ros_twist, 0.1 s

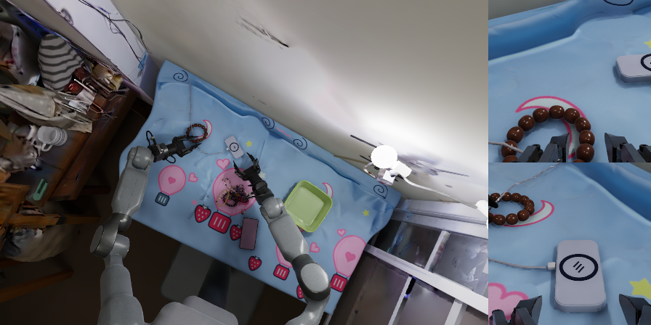R 607 157 25, 47 71 -53, 84 -55 0, 72. L 593 369 27, 64 -51 -57, -63 -78 0, 35. Camera 492 89 1480, 7 3 -100, 43 -90 0

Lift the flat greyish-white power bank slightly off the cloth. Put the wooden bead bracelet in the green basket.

right_twist: {linear: {x: 0.016, y: 0.028, z: -0.032}, angular: {x: 0.00, y: 0.00, z: 0.00}}
right_gripper: {position: 0.071}
left_twist: {linear: {x: 0.016, y: -0.018, z: -0.040}, angular: {x: 0.00, y: 0.00, z: 0.00}}
left_gripper: {position: 0.034}
